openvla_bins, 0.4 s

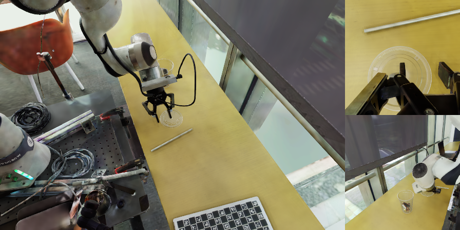R -36 14 900, 28 92 26, -93 33 -16, 53. Camera 756, 0 -60 -80

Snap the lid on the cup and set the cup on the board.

128 128 128 128 128 128 152
